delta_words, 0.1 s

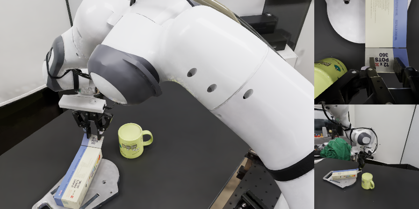R -214 755 683, -4 96 -26, -98 2 21, 34. Camera 851, 0 67 74, 100 0 0

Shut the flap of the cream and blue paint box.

R left 4 down 21 away 11 tipaway 1 tipleft 1 open 1
